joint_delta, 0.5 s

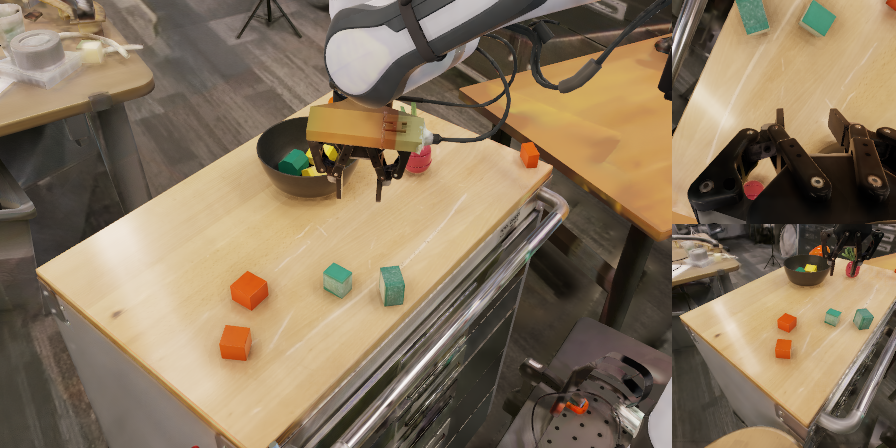R joints 8 -3 -13 -133 0 131 52, 499 -44 97, -1 2 -100, 84 54 1, 51. Camera 56 544 686, 48 -58 -66, -77 -64 0

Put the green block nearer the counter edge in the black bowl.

R516377530352456532462501
